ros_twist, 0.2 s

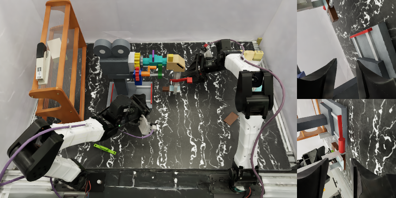R 445 -136 97, 16 86 -48, -5 -48 -88, 37. L 317 58 109, 61 -63 -47, -30 37 -88, 30. Camera -172 -4 921, 52 4 -85, 2 -100 -4

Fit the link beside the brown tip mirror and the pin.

right_twist: {linear: {x: 0.000, y: 0.000, z: 0.000}, angular: {x: 0.00, y: 0.00, z: 0.00}}
right_gripper: {position: 0.038}
left_twist: {linear: {x: -0.109, y: 0.085, z: -0.012}, angular: {x: 0.32, y: 0.51, z: 0.24}}
left_gripper: {position: 0.029}
